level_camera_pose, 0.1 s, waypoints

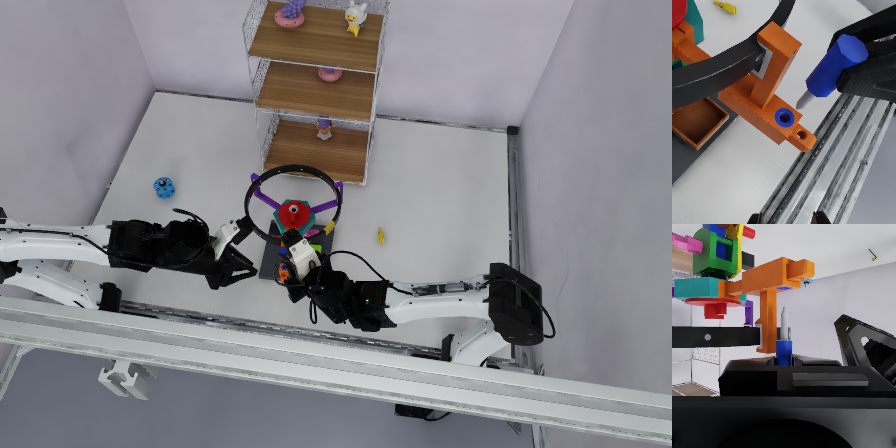R -96 953 531, -61 26 75, -78 -1 -63, 13. L -174 984 517, 77 62 16, 43 -32 -84, 22. Camera 1202, 1 84 54, 100 -1 0
R476738383439526575422499437013 L457746379577562516543468416022

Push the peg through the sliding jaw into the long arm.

R476739383439526575423499437000 L457746379577561517543468416022
